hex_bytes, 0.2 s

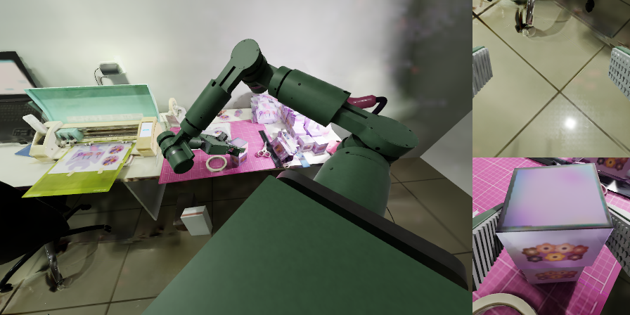R 1 480 559, 58 57 58, 70 0 -71, 64. L -700 795 -26, -56 69 45, 65 3 76, 85. Base. Head -49 46. Camera 581, -1 70 71, 100 1 0

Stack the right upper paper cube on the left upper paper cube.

80080080080080080009A800800800800800800000800800800800800
